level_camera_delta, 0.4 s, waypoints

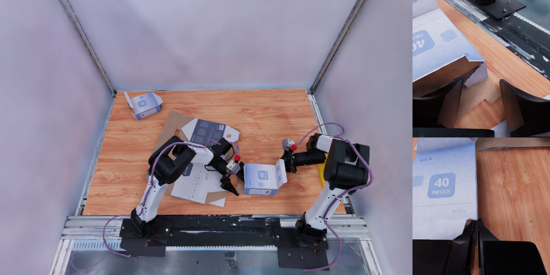R 287 909 411, -92 39 5, 12 16 98, 2. L 134 929 325, 74 16 -65, -66 -3 -75, 61. Camera 953, -2 85 53, 100 2 0

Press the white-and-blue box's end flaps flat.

R498499501499501500498 L473501487503500502501
